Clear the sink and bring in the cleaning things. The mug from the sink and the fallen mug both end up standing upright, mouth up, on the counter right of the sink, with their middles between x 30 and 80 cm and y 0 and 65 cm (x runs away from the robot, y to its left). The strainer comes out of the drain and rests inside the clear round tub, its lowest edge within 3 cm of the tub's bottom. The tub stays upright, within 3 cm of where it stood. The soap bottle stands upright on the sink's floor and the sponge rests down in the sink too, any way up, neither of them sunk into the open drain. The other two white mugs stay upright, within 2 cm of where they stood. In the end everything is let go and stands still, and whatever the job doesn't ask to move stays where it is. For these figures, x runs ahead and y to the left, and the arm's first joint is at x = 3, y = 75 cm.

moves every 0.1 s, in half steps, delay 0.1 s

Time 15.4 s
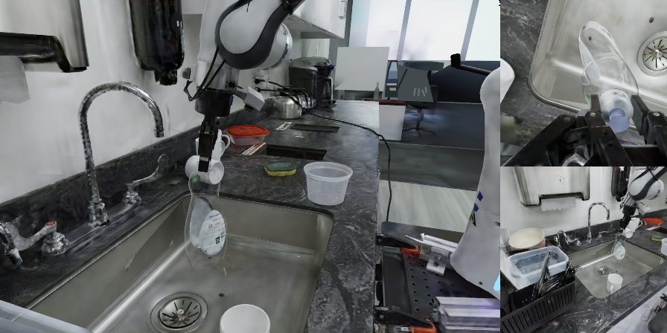C519 R471562421482598500501500400030e582442389

R500496500500500497530
R500496500498500499521
R501498498498500499512
hold
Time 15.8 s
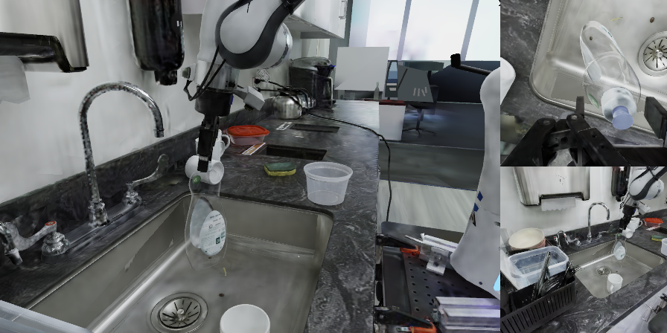C519 R471561421482598500501500400058e582442389

hold
hold
hold
hold
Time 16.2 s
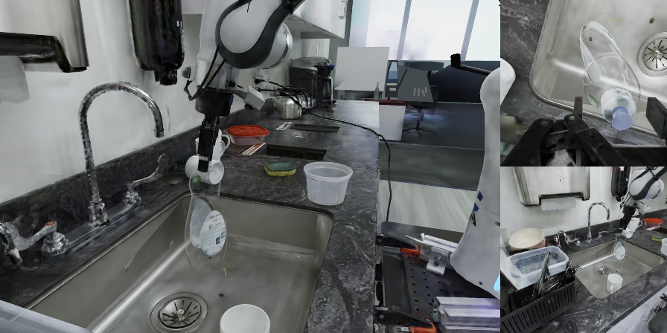C519 R472561421483598500501500400060e582442389

hold
hold
hold
R500478500
R504456501
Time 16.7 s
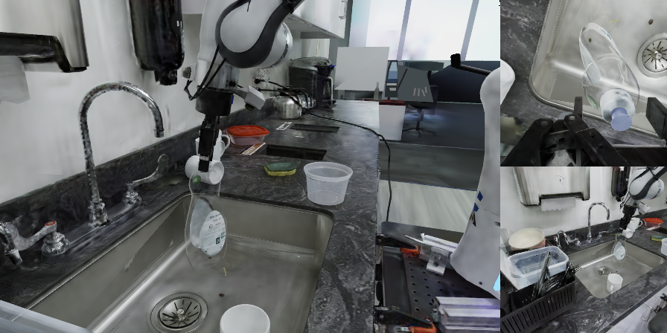C519 R472561421483599500501500400060e582442389

R508438499
R512428497
R520432470504492498500
R525438444506486495500
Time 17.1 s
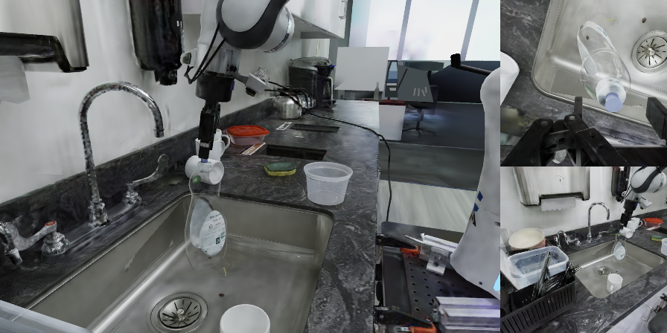C519 R473553420483599499501499400060e587440388

R532466406509476492493
R537494380509468492493
R541544368507462490490
R545580366506458489495
